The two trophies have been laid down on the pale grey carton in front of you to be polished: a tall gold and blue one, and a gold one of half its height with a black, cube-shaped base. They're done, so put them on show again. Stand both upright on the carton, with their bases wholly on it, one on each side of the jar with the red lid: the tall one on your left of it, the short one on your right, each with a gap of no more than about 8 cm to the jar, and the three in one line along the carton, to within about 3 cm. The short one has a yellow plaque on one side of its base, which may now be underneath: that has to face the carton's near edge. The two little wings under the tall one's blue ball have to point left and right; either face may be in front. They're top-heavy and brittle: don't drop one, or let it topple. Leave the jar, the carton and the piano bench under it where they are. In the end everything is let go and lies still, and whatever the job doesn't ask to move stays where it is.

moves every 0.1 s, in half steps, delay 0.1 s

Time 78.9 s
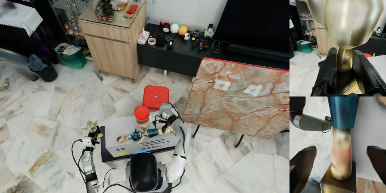C558 R525765358496596474482525595076e546712327 L416754351507500600600500493025e431758261

R493490504
R496496501
hold
hold
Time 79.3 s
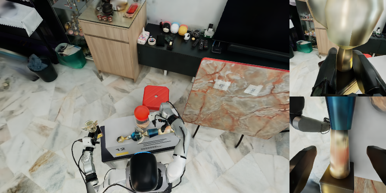C558 R524764358495597475482524596076e546712327 L416754351508500600600500492025e431758261

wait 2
R500514497
R502530496499498499500
R499548490
R499552490
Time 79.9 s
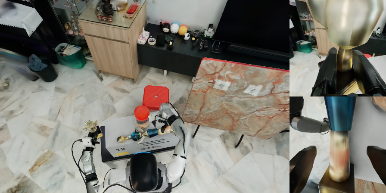C558 R524766358494597475482524596076e546713328 L416754351508500600600500492025e431758261

R500540489
R499534490e494502503
R500532492e493500501
R503534489
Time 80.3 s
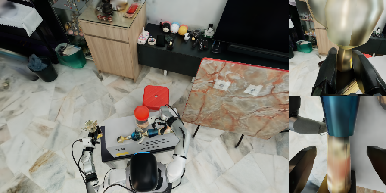C558 R524773357494597475482523596076e547715328 L416754351507500600600500493025e431758261

R503530489
R502524490
R503518492
R505516493
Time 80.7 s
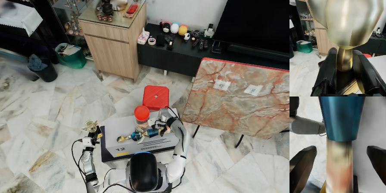C558 R523776356494597475482523595076e547715328 L416754350507500600600500493025e431758261

R503518492
R503520492
R503520492
R503514494497500497460
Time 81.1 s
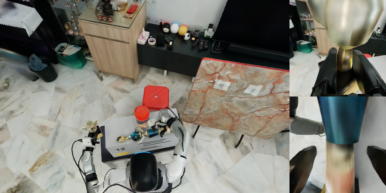C558 R523779355494597475482523596076e547716328 L416754350507500600600500493025e431758261

R503510494497500497460e491498502
R504506496497500497460
R504506502501500499460
R504506502500500497460
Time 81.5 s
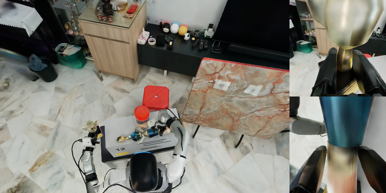C558 R523779354495596474482525595046e546716328 L416754350507500600600500493025e431758261

R504506502500500497460
R504506502
R504506502
R504504502
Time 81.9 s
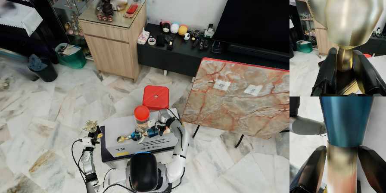C558 R523779354495596473482526595046e546716328 L416754350507500600600500493025e431758261

R503504500
R503506500
R503506500
R504504502
R503506500
R507488499
R510468496
R512444492
R512424492
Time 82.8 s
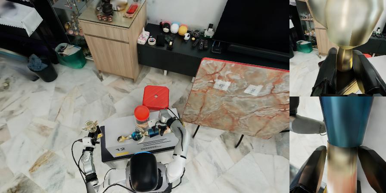C558 R525777354496597474482525595046e547714328 L416754350507500600600500493025e431758261

R487432482499502514490
R466446472499504528490
R435448459499506547490
R413438458503506557490
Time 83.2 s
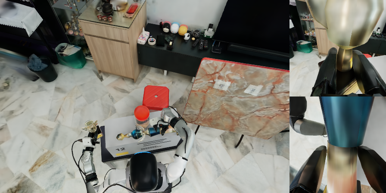C558 R524768351487596474484523596046e552708325 L416754350507500600600500493025e431758261

R400428459505508561490
R393424460507508561490
R387424466509510563490
R382426467509512563490
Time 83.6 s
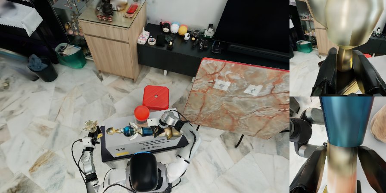C558 R510759345456588480486515598046e559707320 L416754350507500600600500493025e431758261

R379430472507518561490
R378428477507520561490
R376430484509524560490
R377432491510526561490
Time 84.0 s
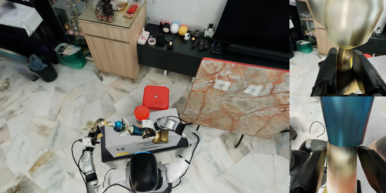C558 R492752342430571491496508600046e561708319 L416754350507500600600500493025e431758261

R378430501513528559490
R384428509516532559490
R396430525519536556490
R407430534520538555490
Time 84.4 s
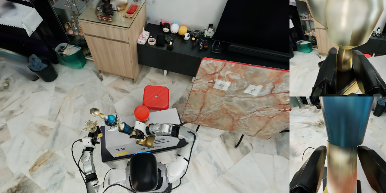C558 R474748342414551510514504599046e557714323 L416754350507500600600500493025e431758261

R420432546525542551490
R430434551528544548490e447560522
R444436557529548547490e444562516
R456436562531550545490
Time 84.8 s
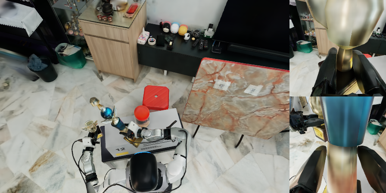C558 R461747349412531537538499592046e548724328 L416754350507500600600500493025e431758261

R465434562534550542490
R472440555532550541490
R486456553530550535490
R494464546528550534490
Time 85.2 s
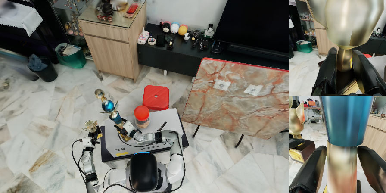C558 R455744359425510565565495576046e536734328 L416754350507500600600500493025e431758261

R505466544528546531490
R510468537526542528490
R510472526523532522490
R512472522520526519490
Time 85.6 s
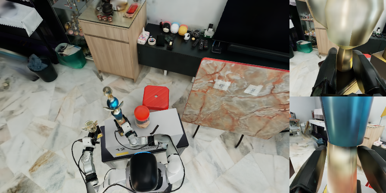C558 R456745367447494585585495553046e527741325 L416754350507500600600500493025e431758261

R504472507518514516490
R500472503514508515490
R495472494511500512490
R491472490508496509490
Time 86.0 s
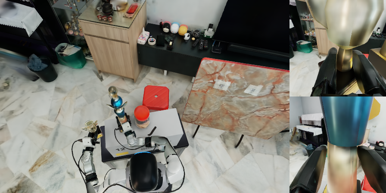C558 R459745371459487590591496541046e523743323 L416754350507500600600500493025e431758261

R488472487508494509490
R488472487508494509490
R488472487508494509490
R491476490504494507490
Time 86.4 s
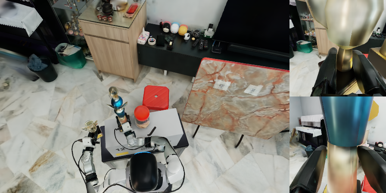C558 R459744371459485590591497541046e523743323 L416754350507500600600500493025e431758261

R492484491503496506490
R493490495
R500494503
R503498503
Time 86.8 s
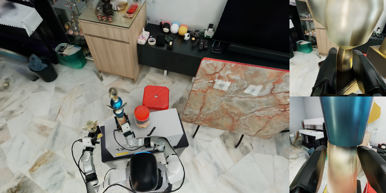C558 R457742369458482589590499543046e522743323 L416754350507500600600500493025e431758261

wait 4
R500504500
R500510500
R501514501
R501518501
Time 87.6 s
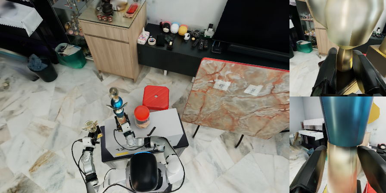C558 R458742370458482589591499542046e522743323 L416754350507500600600500493025e431758261

R499518499
R497520497
R497520497
R497520497
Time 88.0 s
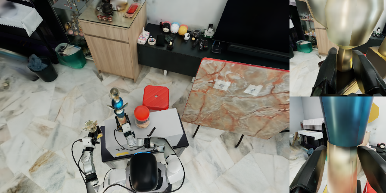C558 R458744370459482589591499542046e522744322 L416754350507500600600500493025e431758261

R497520497
R497520497
R497520497
R499520496
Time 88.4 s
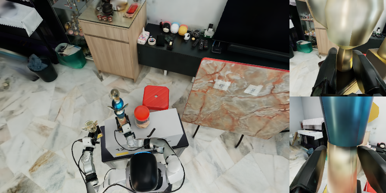C558 R458746370459482589591499542046e521746321 L416754350507500600600500493025e431758261

R499520496
R497520497
R496520496
R496520496
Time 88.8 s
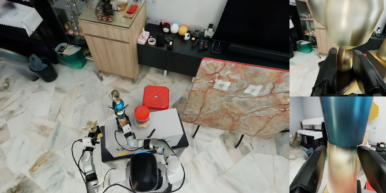C558 R458748370459482589591499541046e521747320 L416754350507500600600500493025e431758261

R497522494
R496526496
R496530496
R496534496495498494490
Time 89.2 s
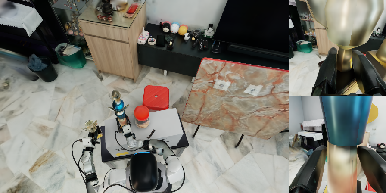C558 R458749370460479589591500541046e520748319 L416754350507500600600500493025e431758261

R497532494495498494490
R497532494493498493490
R500500500500500500490
hold
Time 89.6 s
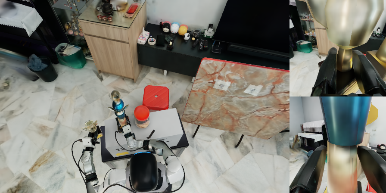C558 R458749370459478589591500542046e519748319 L416754350507500600600500493025e431758261

hold
R500504500
R499504499
R499504499500500500532
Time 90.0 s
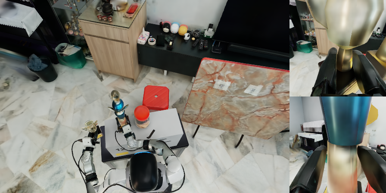C558 R458748370459477589591500542046e519748319 L416754350507500600600500493025e431758261

R499504499500500500532
R500508500499500499527
R504518502496502493507
R503518500496502493500
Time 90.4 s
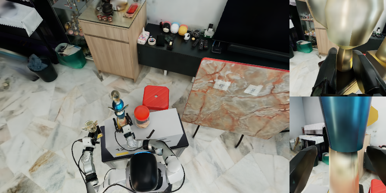C558 R457747370459475588591501542075e519748319 L416754350507500600600500493025e431758261

R501514499
R501510501
R508504488
R514502474
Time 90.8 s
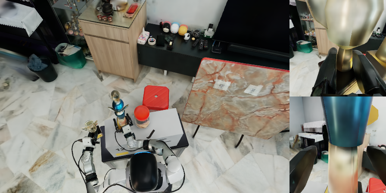C558 R458748370459477588591500542076e520748319 L416754350507500600600500493025e431758261

R521500448
R523496430
R533496421
R543496423
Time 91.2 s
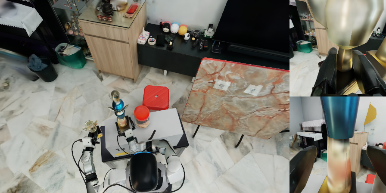C558 R462749362460479589591500541076e526749320 L416754350507500600600500493025e432758261

R537512428501484504500e559530484 L517502492499506499490
R532530440501472504500e568538476 L535506484497510500490
R553540448501468504500 L565510470496518498490
R573536452504468504500 L585510462496524498490
